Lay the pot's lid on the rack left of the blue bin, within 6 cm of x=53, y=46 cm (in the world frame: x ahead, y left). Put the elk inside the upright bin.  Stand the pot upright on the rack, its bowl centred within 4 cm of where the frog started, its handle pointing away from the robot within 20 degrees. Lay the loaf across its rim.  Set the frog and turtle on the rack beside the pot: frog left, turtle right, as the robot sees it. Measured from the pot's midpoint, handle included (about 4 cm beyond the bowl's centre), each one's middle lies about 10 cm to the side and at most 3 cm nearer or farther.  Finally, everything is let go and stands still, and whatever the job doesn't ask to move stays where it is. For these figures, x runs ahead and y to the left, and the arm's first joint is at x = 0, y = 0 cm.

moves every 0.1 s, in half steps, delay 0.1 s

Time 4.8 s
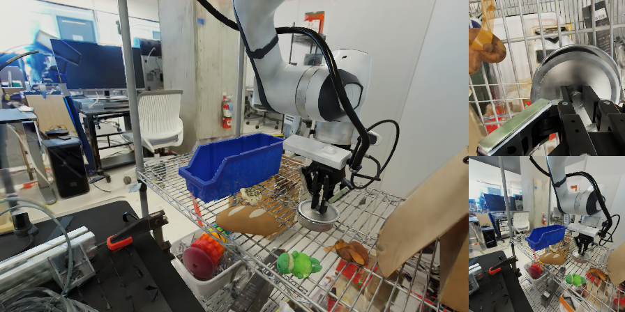C520 R555579371499600499438500579017e477448310

R499502508503502499483
R498502504503502499484
R497504501500502500484
R496504498
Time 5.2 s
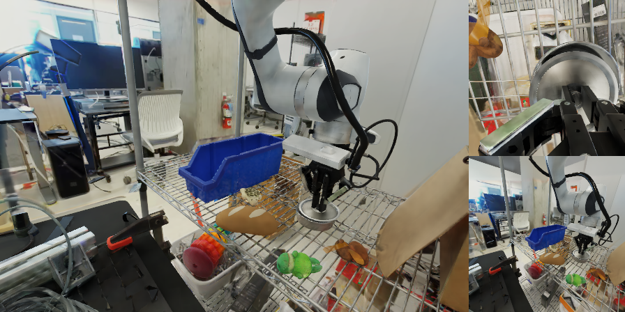C520 R555579372500600500438500579017e477448310

R496502498
R496502498
R496502498
R496492498
R496480498
R496452498
R496426498
R492388494
R486360487
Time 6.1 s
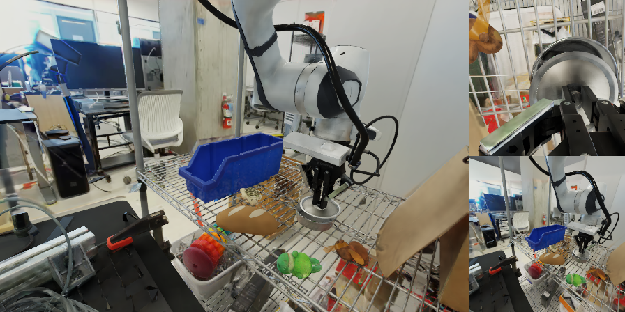C520 R556575374501600501438500579017e476445310

R470354474
R455360462
R444386452
R438408446
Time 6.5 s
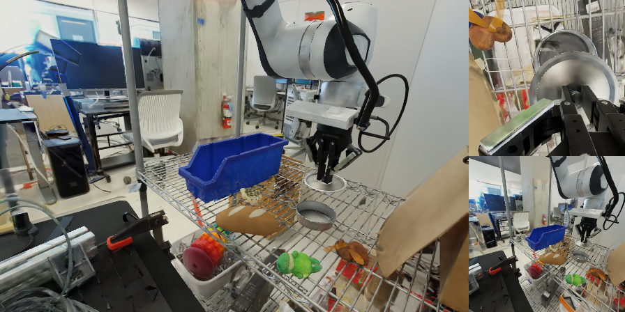C520 R555556373502600501438500579017e472435306

R441432449
R448448454
R461462464
R473470471
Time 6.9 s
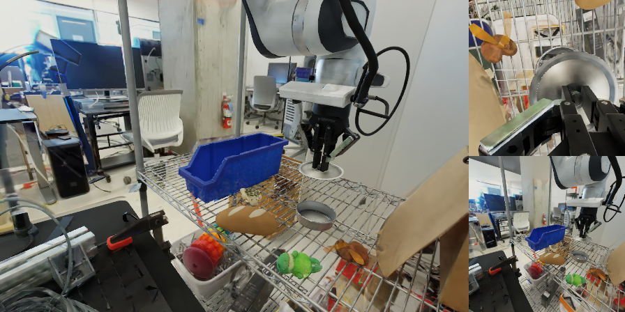C520 R549550369500600500438500579017e468427303

R481476479
R485478483
R489480485
R491478485
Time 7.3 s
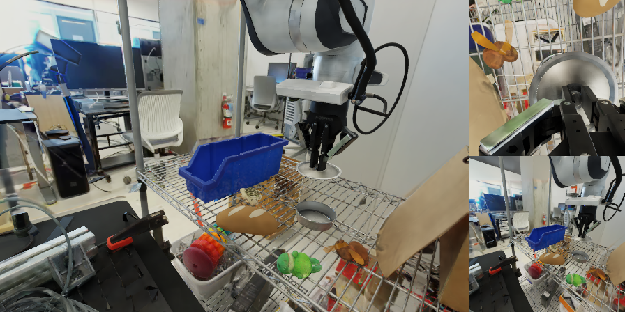C520 R548550368500600500438500579017e466425302

R492480488
R493484491
R494490493
R495498496
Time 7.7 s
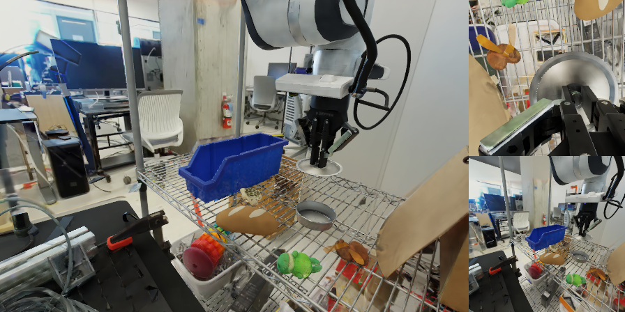C520 R547547366500600500439500579017e465423301

hold
R501504503
R503504503
R503504503
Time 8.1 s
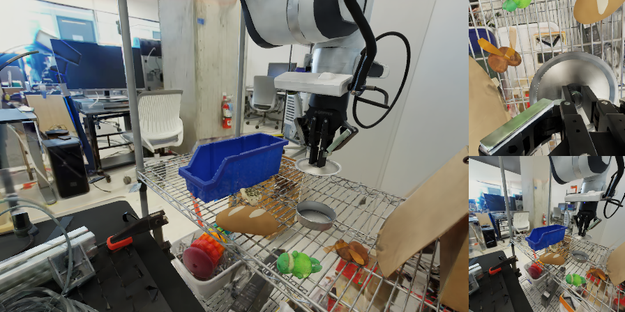C520 R547547366500600499439500579017e464423301

R503504503
R503502503
R503502503
R503502503
R503502503
R489496515
R473490528
R437474556
R406458578
R376448597
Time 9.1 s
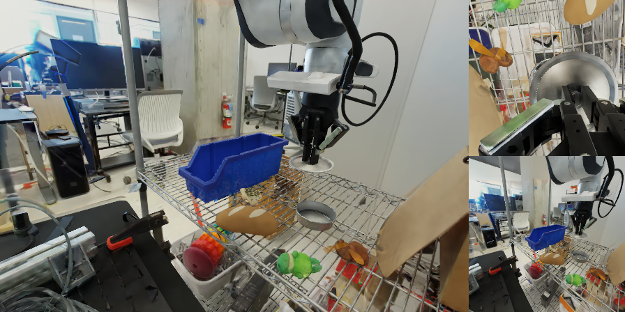C520 R541546373500600499439500579017e461422303

R358444605
R348456603
R348470598
R352484594499496497490
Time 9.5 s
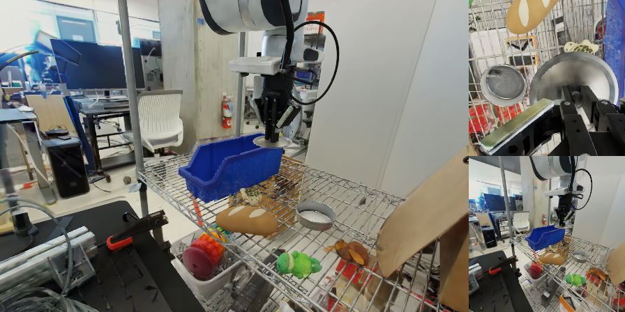C520 R518539392499600500439499579017e453420307

R356492593499492497490
R359496592498478499490
R364496596500464500490
R367496604500450500490
